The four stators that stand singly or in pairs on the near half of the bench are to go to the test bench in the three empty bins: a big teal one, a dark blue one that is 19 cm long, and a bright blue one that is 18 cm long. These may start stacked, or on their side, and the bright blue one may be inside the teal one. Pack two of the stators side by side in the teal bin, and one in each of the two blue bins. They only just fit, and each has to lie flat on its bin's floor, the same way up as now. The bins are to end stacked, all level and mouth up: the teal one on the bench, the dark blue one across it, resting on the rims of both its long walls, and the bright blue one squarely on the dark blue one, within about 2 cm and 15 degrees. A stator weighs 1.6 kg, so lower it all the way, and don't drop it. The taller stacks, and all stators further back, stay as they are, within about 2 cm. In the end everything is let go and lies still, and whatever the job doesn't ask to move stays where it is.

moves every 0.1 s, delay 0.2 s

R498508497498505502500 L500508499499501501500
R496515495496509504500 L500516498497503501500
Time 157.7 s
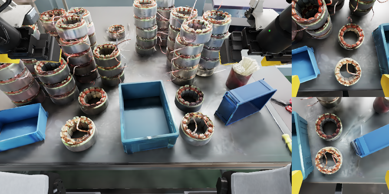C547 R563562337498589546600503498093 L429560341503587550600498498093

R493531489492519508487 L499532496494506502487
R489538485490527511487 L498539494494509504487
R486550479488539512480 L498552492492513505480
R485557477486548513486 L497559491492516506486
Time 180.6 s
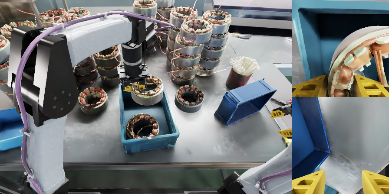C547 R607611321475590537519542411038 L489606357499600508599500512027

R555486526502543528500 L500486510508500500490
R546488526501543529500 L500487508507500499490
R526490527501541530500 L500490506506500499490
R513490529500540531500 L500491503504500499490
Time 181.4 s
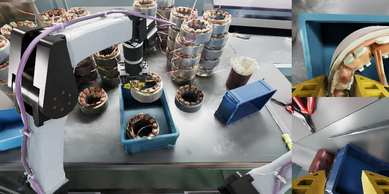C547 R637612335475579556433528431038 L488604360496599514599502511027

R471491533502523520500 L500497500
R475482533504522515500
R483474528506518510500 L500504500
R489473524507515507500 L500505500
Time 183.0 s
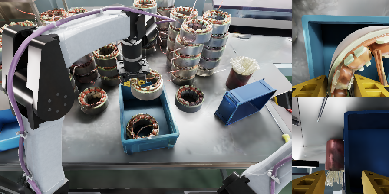C547 R624612350473570566407500463038 L488601360498599517599500511027

R500503499 L500504500
R500503499 L500504500
R500502499 L500504500
L500504500
L500503499
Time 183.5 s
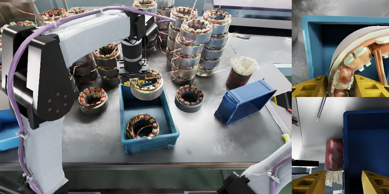C547 R623612350473570566407499463038 L488601360498599517599500511027

L500503499
R501504506500500499500 L500507499
R500507511501499497500 L500511499
R497511515 L500515499
R495515515 L501515498
R496516513 L501515499
R499517512 L501516501
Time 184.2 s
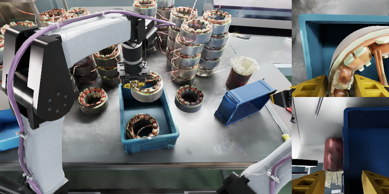C547 R622613353473569567408501461038 L488604359498599516599500511027

R500518512 L501517502
R500520512 L501517502
R499524512497502501500 L501517501
R499527512497502501500 L500517501
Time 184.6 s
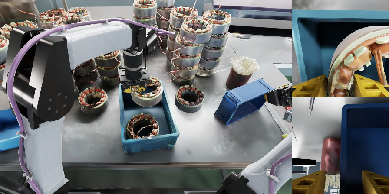C547 R620615357473569568408502461038 L488610359497599516599501511027

R498529509496502502500 L500518501
R496532507494502504500 L500518502
R498528503494502503500 L501518502
R501524501495501502500 L501519502
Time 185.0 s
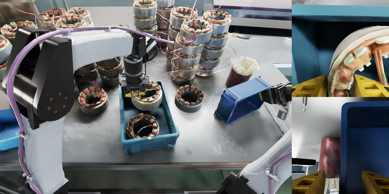C547 R618617361473568568408503461038 L488615359497599516599501511027

R502520499496501501462 L501522502
R503519499496501501462 L500525502
R503519499496501501485 L500526502
R502519498496501502494 L500526502
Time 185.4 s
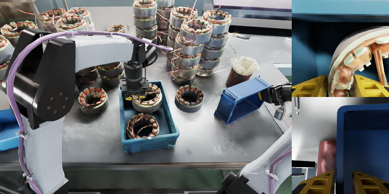C547 R617619362472569567408501461011 L488620359498599517599500511027

R502518498496501502494 L500523502
R502518497495501501494 L500520501
R502516496495501501494 L500517501
R502516495494501500494 L499516500
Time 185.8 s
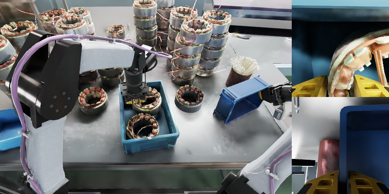C547 R617619363472567569408501461007 L488626359498599517599500511027

R502509495494501500494 L499516500
R502502494494502500494 L498517499
R502493494494502500494 L498515499
R502484494494502500494 L498512499
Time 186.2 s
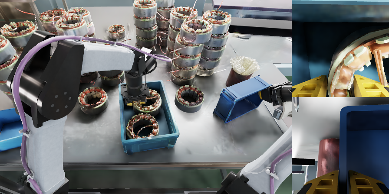C547 R617619363471566569408501461007 L489628359499598518599499511027

R502481494494502500494 L498510499
R501478494495501500494 L499509499
R499479496 L499509499
R497480497 L499509499
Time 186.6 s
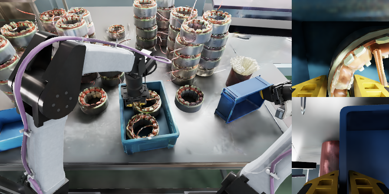C547 R619619362473570566408501462007 L488629359499598518599499511027

R496480499 L499509499
R496480500503499502494 L499509499
R496480500503499502494 L499508499
R496480500503499502494 L499508499
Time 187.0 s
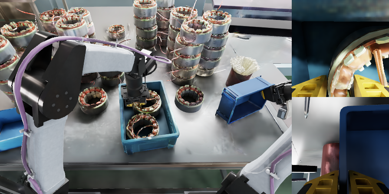C547 R619619361474573564407500463007 L488629359499598518599499511027

R497481501503499502494 L499508499
R498482502504499501494 L499508499
R498485502504499500494 L498507499
R497488502504499500494 L498507499
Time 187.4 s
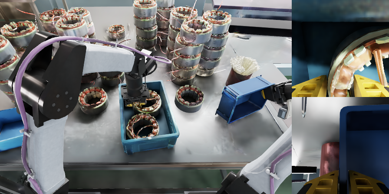C547 R619618361473573563407498463007 L489629359499598518599499511027

R498490502503500499494 L498507499
R499491501 L498507499
R500493501 L498507499
R500498500 L498506499
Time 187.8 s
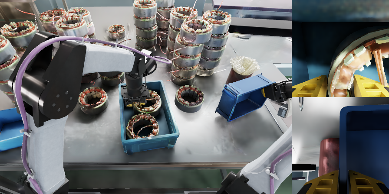C547 R618615362472571564408498462007 L489629359499598518599499511027

R500503500 L499506499
R500504500 L499506499
R500504499 L499506499
R501504499 L499506499
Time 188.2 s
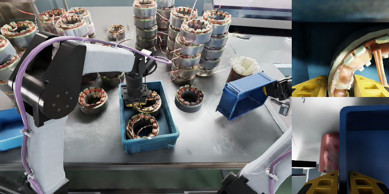C547 R618613362473571565408499462007 L489629359499598518599499511027

R501504500 L499506499
R501503500 L499506499
R501502500 L499506499
R501502500 L499506499
L499506499
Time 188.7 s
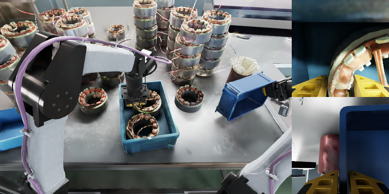C547 R617614361472571565408498462007 L489629359499598518599499511027

L499506499
L499506499
R496497497501497497494 L499506499498500500514
R490493493502495495494 L499506499498500500512
R478485485504489489494 L498506499498500501511
R470474479507485483494 L494505490495501503500
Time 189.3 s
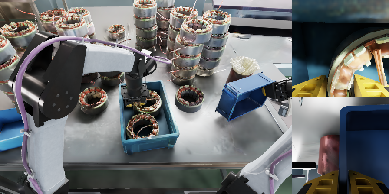C547 R617614361472571565408498462007 L489630360500598519599498511033

R459464473510478476494 L493495488495501503500
R452459470511474471494 L493487488495501503500
R447460466511471468494 L493477488495501503500
R445462464511470467494 L493467488495501503500
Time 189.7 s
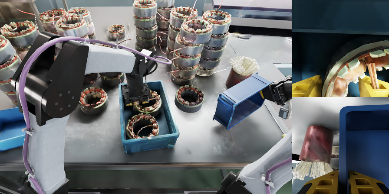C547 R606606354473570566414514450007 L490630362500598521599497512039

R442468459509470468494 L493457488495501503500
R441473457507470468494 L492451487495501502500
R438481454506469467494 L488448486496501502500
R437486453505469466494 L481448484495501503500
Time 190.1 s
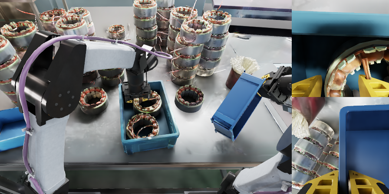C547 R588591344478568570441548435007 L490625363500598521599497512039

R436495453505468465494 L465443478494502505500
R437501454505469464494 L452436478494502505500
R446507464503473467494 L440434479494502505500
R455509474502477469494 L437436478494502505500
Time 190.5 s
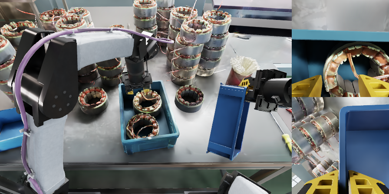C547 R565583330478567571484569430007 L490614365503598522599494512039

R468512484500483471494 L439452475493504505500
R479516490499489470494 L442466472492505505500
R485519499501493466494 L438470471492506505500
R487517507504494461494 L433467472492506505500
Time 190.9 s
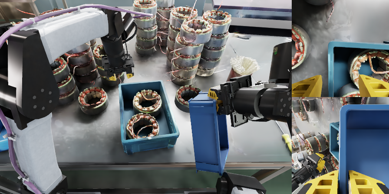C547 R540580322465564569520577439007 L474600368502597524599494516039

R485515518509493457494 L433462472493506504500
R483512528512492455494 L437458472494506504500
R467505538515489459494 L450459472494507503500
R452494545520484462494 L459462469494508502500
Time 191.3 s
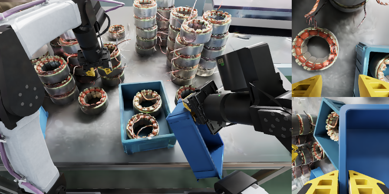C547 R526586318468573560553567447007 L455595370500598522598496517039

R440484550524481467494 L471469468493508502500
R434480552525479471494 L479477467492507502500
R435482549524479473494 L488483468491506501500
R434485547522478473494 L494487469492505501500
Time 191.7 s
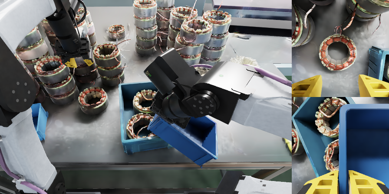C547 R509594325483581556585541466007 L442587371500597524599496516039

R438488542520479475494 L497489470492504501500
R444489538518481477494 L497490471492503501500
R456491533517484480494 L497490471492503501500
R464493529516486481494 L497490472492503501500
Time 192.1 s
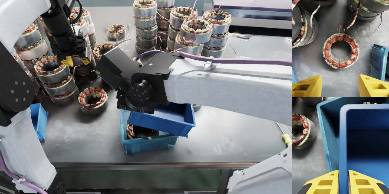C547 R488595335487579560597521493007 L440585370500597524599497513039

R477498524514490484494 L497491474493502501500
R484501521513493487494 L498492477494501501500
R492503518512497491494 L498493481496501500500
R495504517511499493494 L499496486497500500500
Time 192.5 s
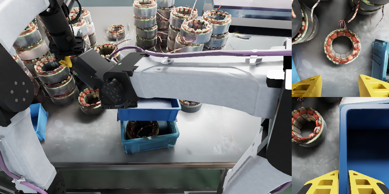C547 R477597339488578562599508509007 L440584367500598520599498511039

R497502516511500494494 L499499492
R499504514510501493494 L500502496
R500503513509501493494 L500504499
R501502513509501493494 L500503501
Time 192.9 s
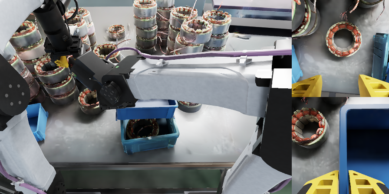C547 R476598340486576563599508512007 L439582363500598519599498511039

R501502512509501493494 L500503501
R501502512508501493494 L500503501
R502501511507502494494 L500503501
R503498509506502495494 L500503501
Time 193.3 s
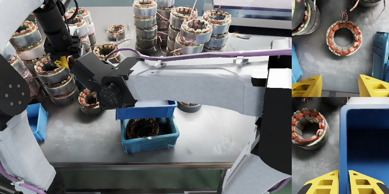C547 R475599341487575565599506513007 L439582363500598518599498511039

R504495507505502497494 L500503501
R503494504504502499494 L500503501
R501496502 L500503501
R500498501 L500503501
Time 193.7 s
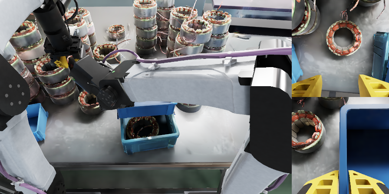C547 R476599343491573568599501513007 L439582363500598518599498511039

L500503501
L500503501
L500503500
L500502500
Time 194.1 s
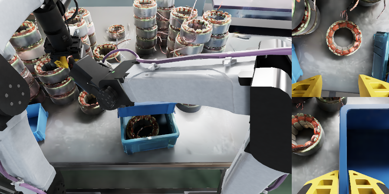C547 R476599344492572569599500512007 L439582363500598518599498511039

L500502500
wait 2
R500502499
R499506499
R499509499
R500512498
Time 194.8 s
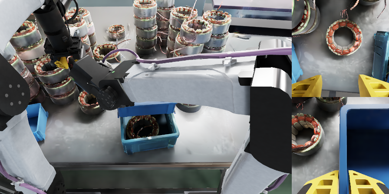C547 R476599344492571569599500512007 L439582363500598517599498511039

R501516497
R501517497499499499494
R500516498
R499516498
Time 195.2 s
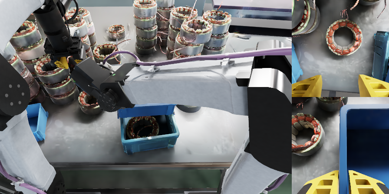C547 R476600344491571570599501512007 L439582363500598517599498511039

R499517498
R499519498
R499520497
R500521497497499499494
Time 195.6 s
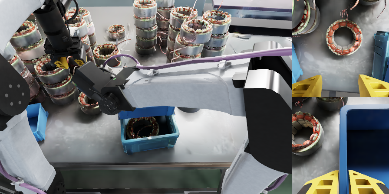C547 R476602344491570571599500512007 L439582363500598517599498511039

R500521497496499499494
R500520496496499499494
R500520496496499499494
R500520496496499499494
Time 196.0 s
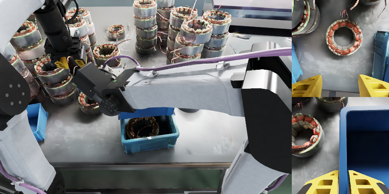C547 R476602344491569572599501512007 L439582363500599517599498511039

R501520495496499498494
R501521495495499498494
R501520495495499499494
R501520495495499498494
R501509498498499499494
R500498501500500500494
R501498499498500500494
R501499496496500500494
R501499494494500499494
R501498492491499498494
R502498490490499498494
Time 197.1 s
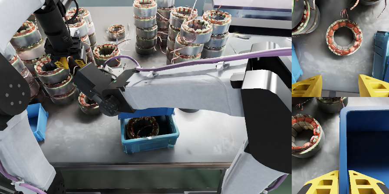C547 R476602344491569572599501512007 L439582363500599517599498511039

R502498490489499498494
R504500491491499498494
R504502493493499498494
R504504494495500498494
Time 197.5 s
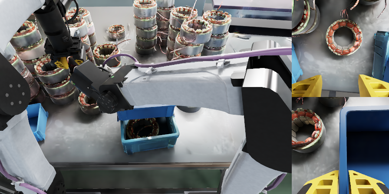C547 R475602342490573567599502512007 L439582363500599517599498511039

R504505496496500498494
R504504497497500498494
R505503497497500497494
R505503497497500497494
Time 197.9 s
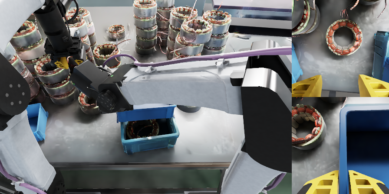C547 R475603342490575566599502512007 L439582363500599517599498511039

R505503497497500498494
R505503497497500498494
R505503497497500498494
R504503497497500498494
R503502497497500498494
R502501498
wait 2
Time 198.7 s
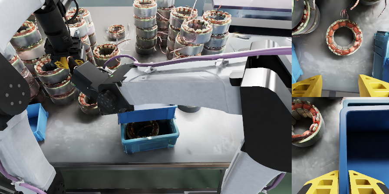C547 R476604341491576564599501513007 L439582363500599517599498511039

hold
hold
hold
hold
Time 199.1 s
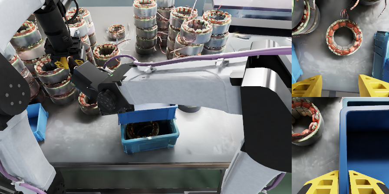C547 R476604340492577563599500513007 L439582363500599517599498511039

R499499501501500500526
R499499501501500500526
R499499501501500500519
hold
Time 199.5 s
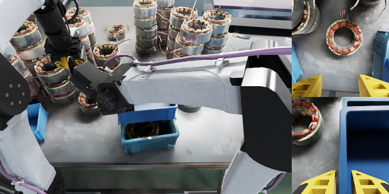C547 R476604340492577563599500513022 L439582363500599517599498511039

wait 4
R500492500 L501498497499496500500
R501485499 L501497495499492500500
R501475498 L502497490500488500506
R503470496 L503498484501485501506
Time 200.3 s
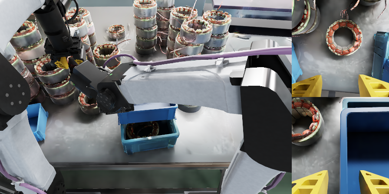C547 R475603341492577563599500513032 L439582363500598517599498513039

R505469494 L503499481501483501508
R507471492 L503497479501483502505
R517476494498503500500 L503496483504478503500
R526479497497506501500 L502499486504473504500
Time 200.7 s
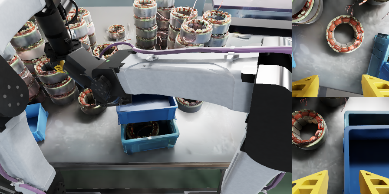C547 R474595341492576564599501512032 L439584360499599514596497528048

R545483503495510502505 L501514488503465505500
R559482510495513504505 L499525492503459506500
R574483515493518506507 L498536494503460507500
R582491513491519505505 L497537498504462507500
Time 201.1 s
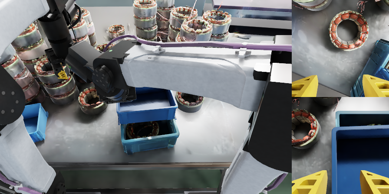C547 R479593341496578562600498510034 L440586357495599513587498549049

R583500510489520504507 L496534502506464507500
R581505508488519504500 L496531504507465507500
R572506505490518504505 L497534504506463508500
R564505503491516504500 L497538502504462508500
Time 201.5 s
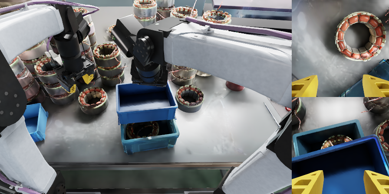C547 R507587351508581558598503483044 L440600355487599507559502580049

R559513502493516503500 L497538501503465508500
R558522502493517503500 L497535499502468508500
R556537503495517502500 L497526498502475507500
R553546507497516503500 L497520497502481507500
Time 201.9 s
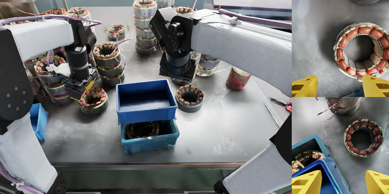C547 R530590357520585549592502460047 L440610356481598504527501596049

R543548511499515503500 L497513495500489506500
R536546515501514504500 L498509494499495506500
R526540516503512503500 L498507493498499506500
R522535513503511503500 L498506492498500506500
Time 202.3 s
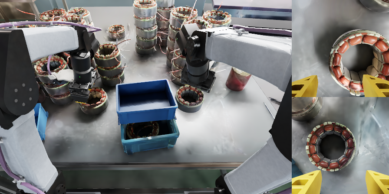C547 R547601356529587539582497444047 L440614357479598503508499600049

R516525511504509503500 L498506492497501506500
R513519509504507503500 L498506491497502506500
R508513505503505503500 L498505492497502505500
R504510502502503502500 L497503495498501503500
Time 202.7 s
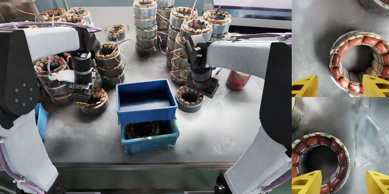C547 R556613360533588535575497434047 L440615357477597503506499600049

R502508499501502502500 L498501498
R501507498501502502500
R501507497501502502500
R501508497500502502500
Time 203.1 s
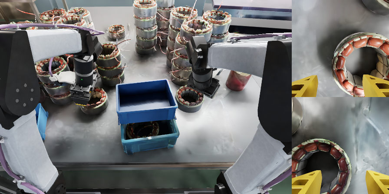C547 R557614362534587536574499433047 L440616356474597501507500600049

R501506498
R500502500
hold
R499502499
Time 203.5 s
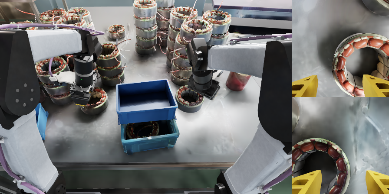C547 R558615361534587535573499432047 L440616356474596501507501600049

R499502499
hold
hold
hold
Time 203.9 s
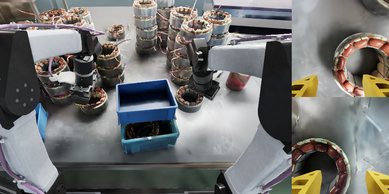C547 R558616361533587535573500432047 L440616356474596501507501600049

R500505504502500500500 L502506503501500499500
R500510508504500500500 L503512506502500499500
R501516507503500500500 L504518506
R501518506 L504520507
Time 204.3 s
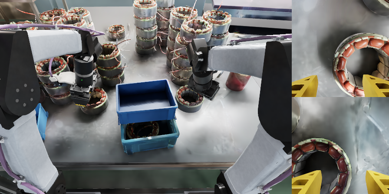C547 R558616362533587536573501432047 L439617356474596501507501600049

R501518505 L504520506
R500517505 L503519507503500499500
R500518505 L503519507503500499500
R500518504 L503520507503500499500
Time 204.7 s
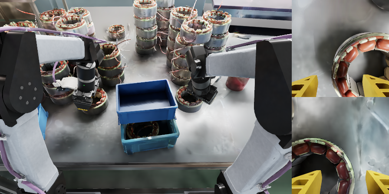C547 R558622362533587536573501431047 L440623355474596500507502600049

R500518501500499500500 L503519504502500499500
R500518498499499500500 L502518501500500499500
R500512499 L502511502
R500506500 L502506503
